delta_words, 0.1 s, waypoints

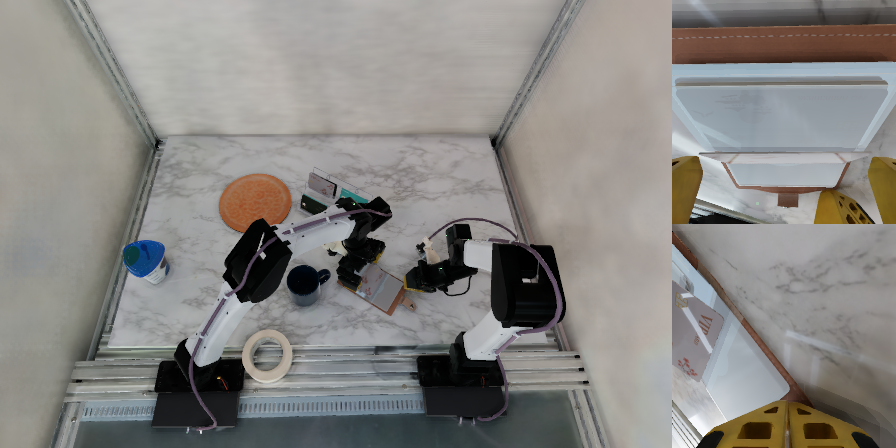R 213 958 385, -64 77 1, 77 64 4, 0. L 101 934 409, 25 95 -19, 56 2 83, 84. Camera 970, 2 86 51, 100 -2 0

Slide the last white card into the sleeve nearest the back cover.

R right 1 down 4 near 4 tipnear 1 tipright 1 L left 1 down 2 tipaway 0 close 6
